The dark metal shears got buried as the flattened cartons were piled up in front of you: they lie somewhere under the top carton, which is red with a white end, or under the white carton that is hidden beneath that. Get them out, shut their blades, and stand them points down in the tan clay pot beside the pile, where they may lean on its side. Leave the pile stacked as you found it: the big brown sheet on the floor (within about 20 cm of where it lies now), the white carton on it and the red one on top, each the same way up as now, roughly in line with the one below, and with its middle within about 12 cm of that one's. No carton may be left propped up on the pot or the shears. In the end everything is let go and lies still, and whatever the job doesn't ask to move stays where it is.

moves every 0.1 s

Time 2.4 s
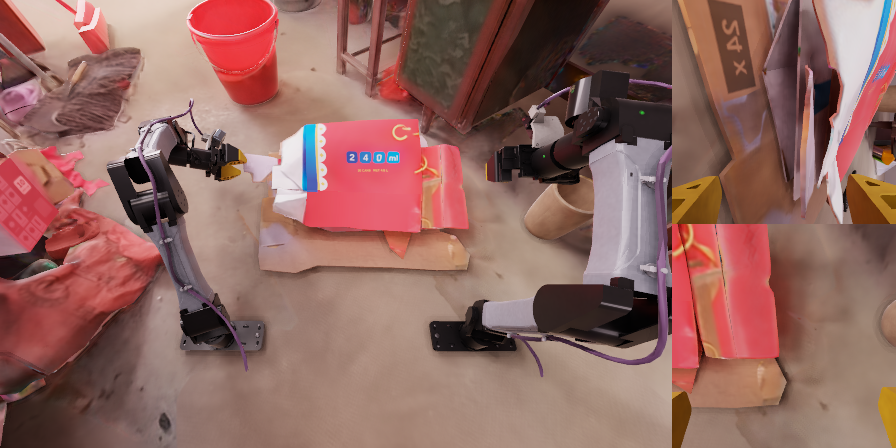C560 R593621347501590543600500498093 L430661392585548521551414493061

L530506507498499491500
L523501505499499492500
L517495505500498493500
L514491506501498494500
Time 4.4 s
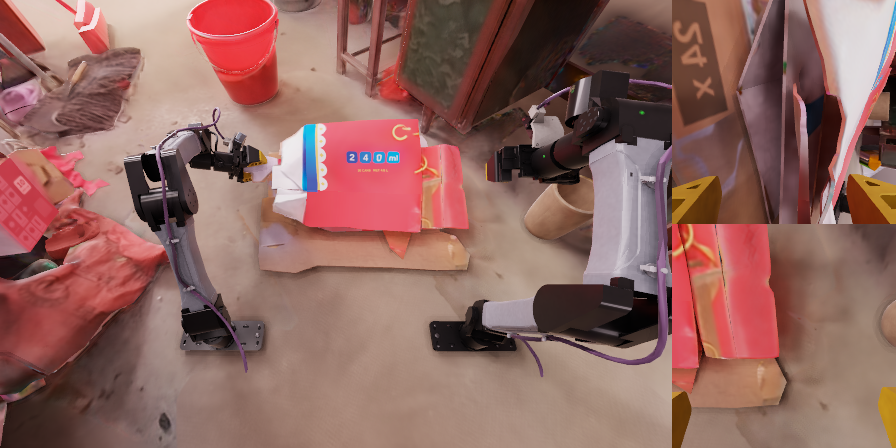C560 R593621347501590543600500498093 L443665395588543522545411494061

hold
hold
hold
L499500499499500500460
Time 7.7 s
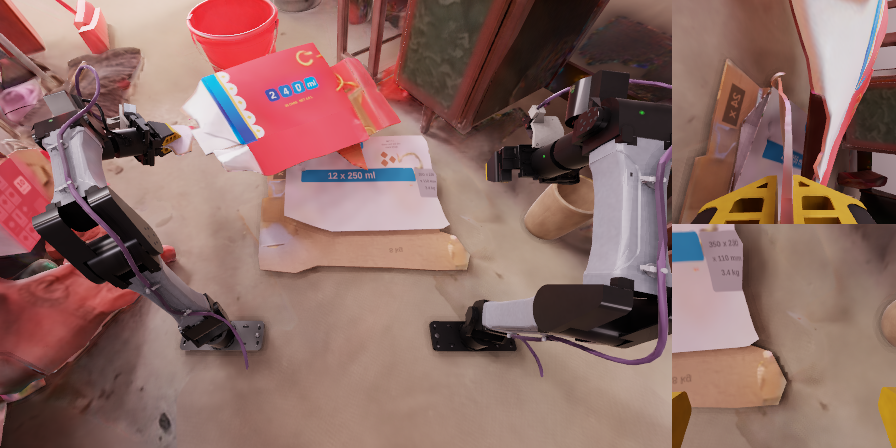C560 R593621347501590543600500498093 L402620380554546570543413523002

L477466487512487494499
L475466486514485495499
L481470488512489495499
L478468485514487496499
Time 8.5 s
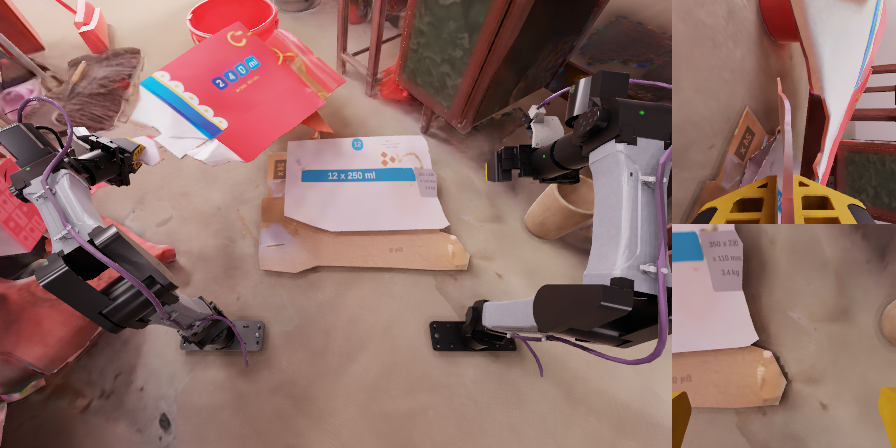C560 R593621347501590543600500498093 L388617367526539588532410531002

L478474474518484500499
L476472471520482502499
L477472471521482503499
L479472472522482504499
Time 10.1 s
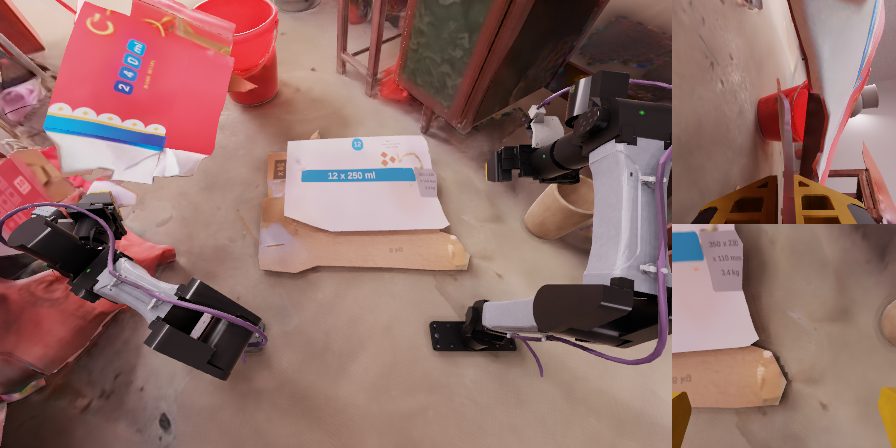C560 R593621347501590543600500498093 L376623340474513596515403517002

L497470496510499509499
L498470498509500509499
L498471501508501508499
L498472501508502508499
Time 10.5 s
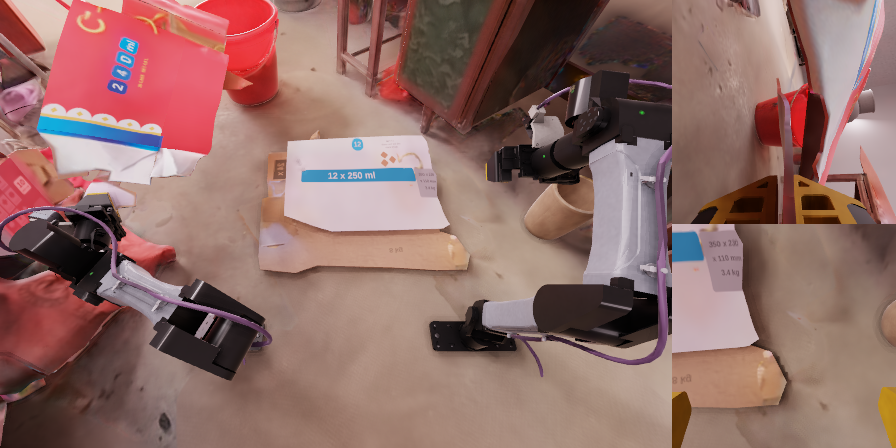C560 R593621347501590543600500498093 L376622339472511595515402516002

L498472501508501508499
L499472501508502508499
L499474501507502508499
L500477501506502508499
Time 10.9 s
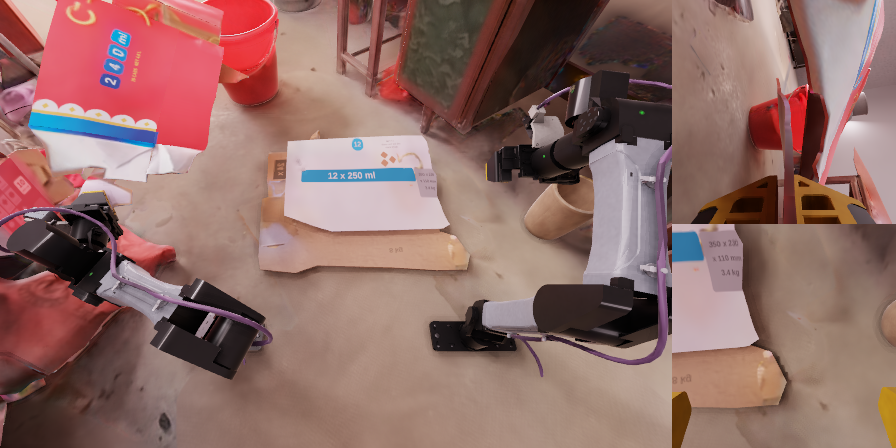C560 R593621347501590543600500498093 L375619339472508596516402513002

L501481502504502508499
L501485502503502507499
L500489501502501505499
L499492501501501503499
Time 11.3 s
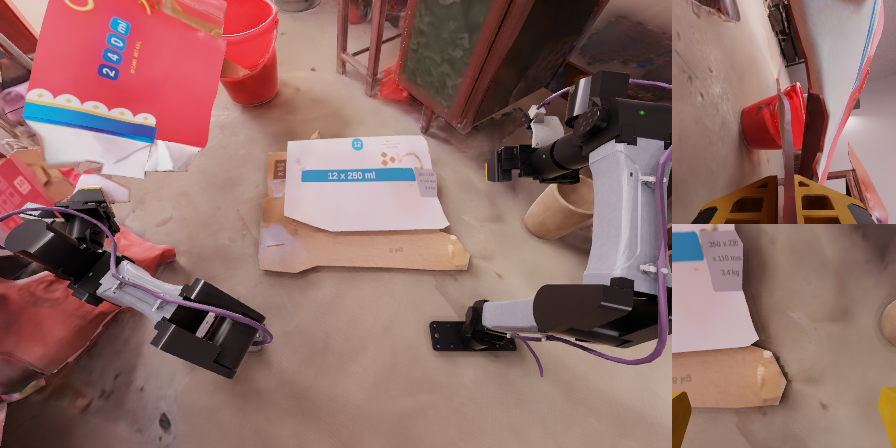C560 R593621347501590543600500498093 L376616339473503596521403509002

L499495501
L498498500
L498501500
L498502500
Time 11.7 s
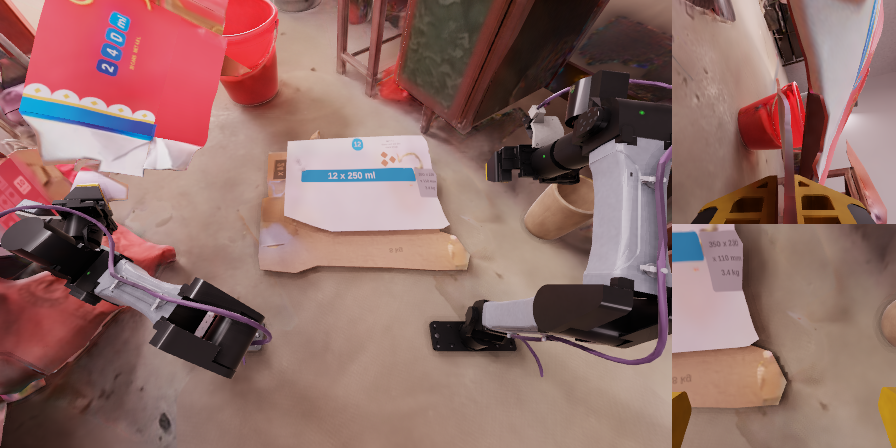C560 R593621347501590543600500498093 L375615339474502597523403508002

L498502500
L499502499
hold
L499502499
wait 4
L498495501503494499499
L496489503507489499499
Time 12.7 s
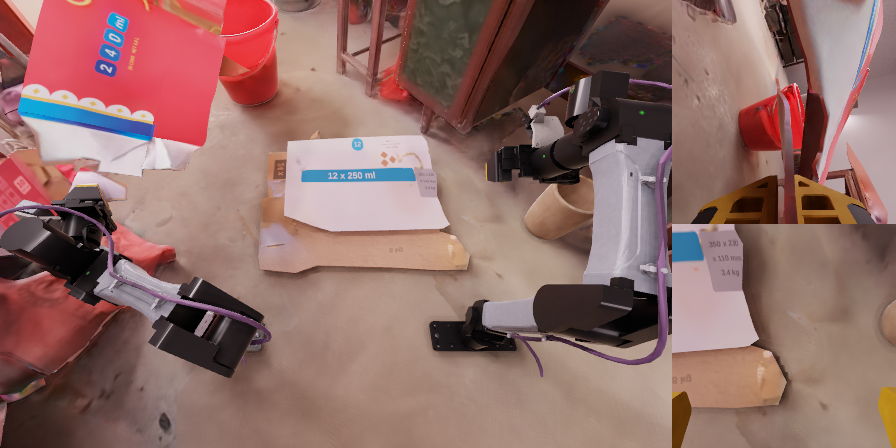C560 R593621347501590543600500498093 L375615340472502596522403508002

L494481504511483500499
L493474504514479502499
L490471502517476503499
L486471499518473502499
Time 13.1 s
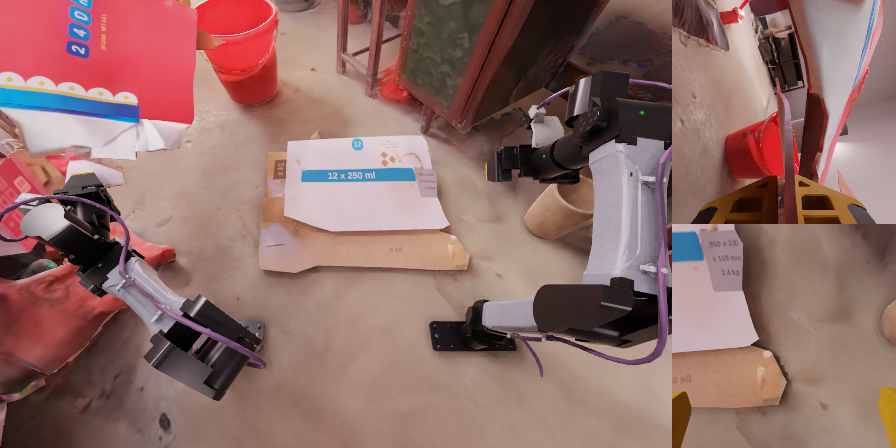C560 R593621347501590543600500498093 L375609344459494591521402503002

L482489503515473501499
L481506506512472501499
L481524508506478501499
L482535508502482500499
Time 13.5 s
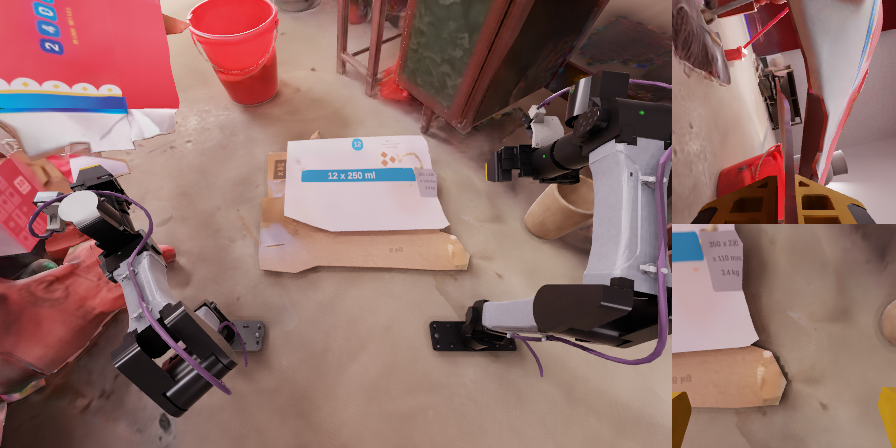C560 R593621347501590543600500498093 L372614350443493582517402503002

L486534506500487501499
L491515501502490504499
L497509504503493507499
L499508507503495508499
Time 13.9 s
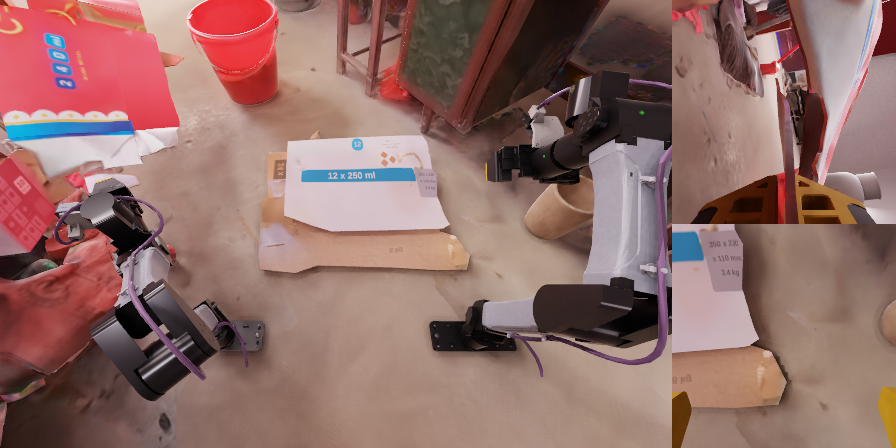C560 R593621347501590543600500498093 L368627353436502576512402513002

L499517511502496507499
L500513507502497506499
L500516507501496505499
L500515508502496505499
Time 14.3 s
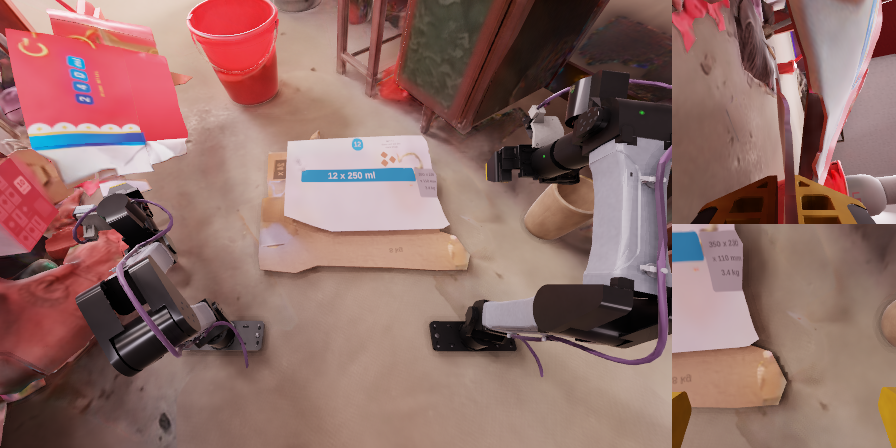C560 R593621347501590543600500498093 L367637356435508575510402519002

L499519512502496506499
L500512507503497506499
L500513506502497505499
L500512508503497504499
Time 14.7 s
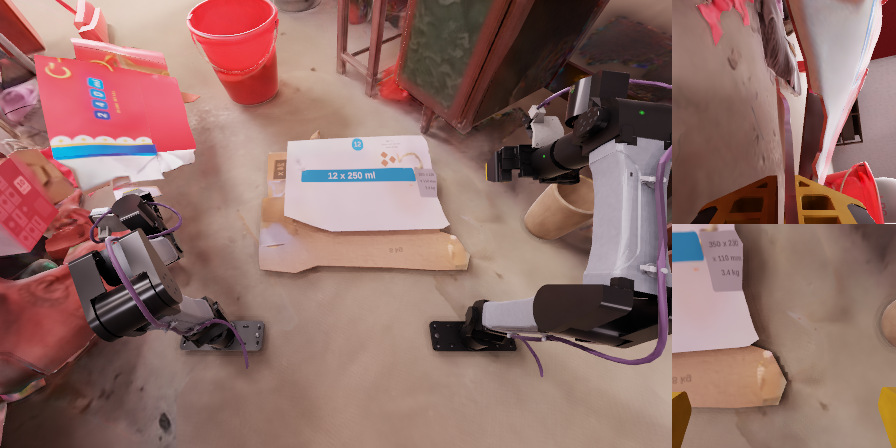C560 R593621347501590543600500498093 L366650361434515573508404527002

L500517512503496504499
L502524514501497500499
L503524514501497497499
L501506510505497499499
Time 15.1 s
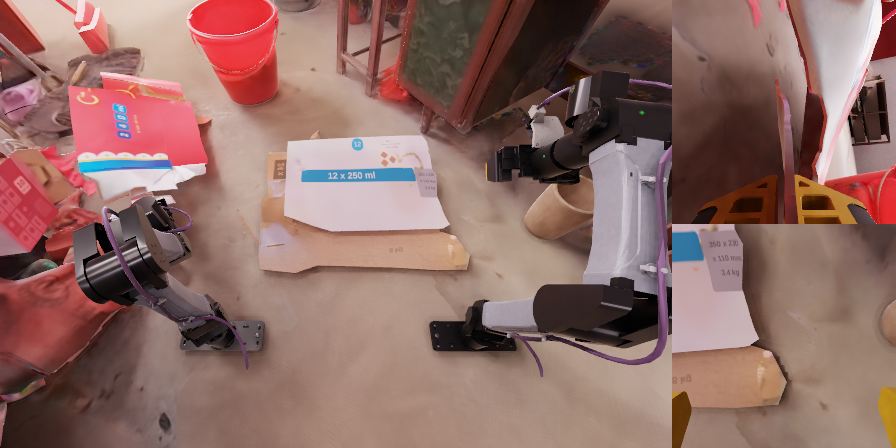C560 R593621347501590543600500498093 L367665364434527571502407537002

L501503512507497495499
L502506515508497491499
L502504513508497493499
L505516512504497490499
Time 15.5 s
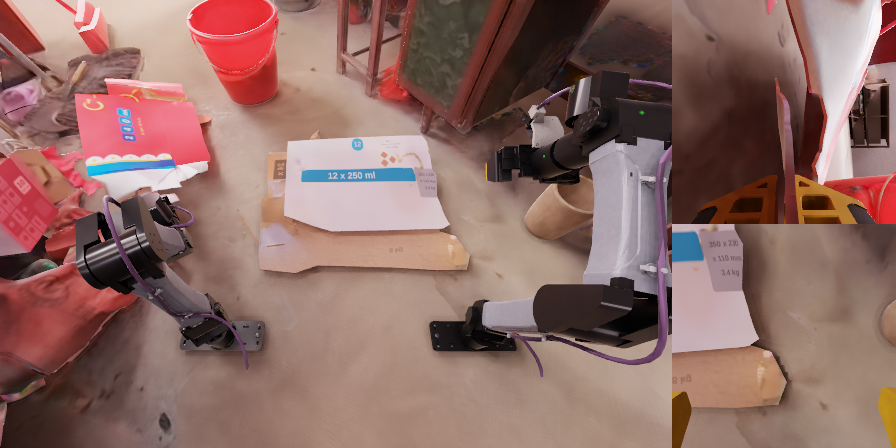C560 R593621347501590543600500498093 L367668368436530570494406534002

L506522508501498488499
L505523509501498488499
L504516507501498491499
L506517506500499492499
